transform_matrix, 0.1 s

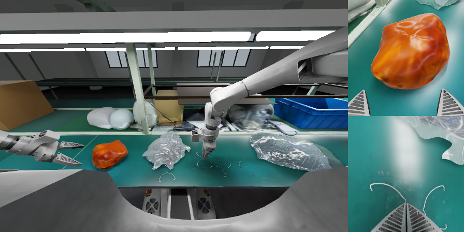R 158 -161 48, 1 0 -100, 100 -8 1, 0. L 146 582 98, 41 -41 -82, -85 -50 -18, 119. Base. Camera -245 25 580, 87 0 -49, 0 -100 -1
right matrix: 0.076 0.997 0.008 0.158 0.997 -0.076 0.000 -0.161 0.000 0.008 -1.000 0.048; gripper: 0.000
left matrix: 0.339 -0.845 0.413 0.146 -0.762 -0.504 -0.406 0.582 0.551 -0.177 -0.815 0.098; gripper: 0.119
base: 0.000 0.000 0.000

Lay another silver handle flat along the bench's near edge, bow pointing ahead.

right matrix: 0.142 0.990 0.006 0.134 0.990 -0.142 0.000 -0.164 0.001 0.006 -1.000 0.042
